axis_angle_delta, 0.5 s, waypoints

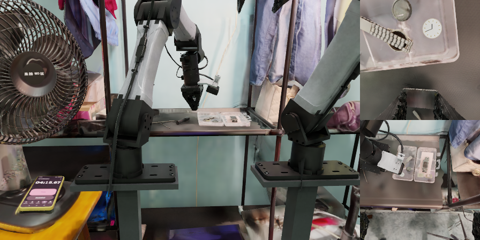R 222 -134 374, 69 2 -72, 2 -100 -1, 94. L 425 6 68, 16 -14 -98, -94 28 -19, 27. Camera -471 102 251, 97 -4 -25, -4 -100 0

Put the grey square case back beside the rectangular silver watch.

right position: 0.0 0.0 0.0
left position: 2.3 -8.5 1.6; rotation: -0.76 -0.55 0.36 13.5; gripper: 2.3
